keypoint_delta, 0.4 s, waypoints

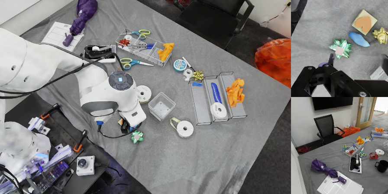R -70 832 302, 0 100 0, 18 0 98, 78. Camera 985, 0 89 45, 100 0 0

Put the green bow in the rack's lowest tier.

R526603467480501498519501504
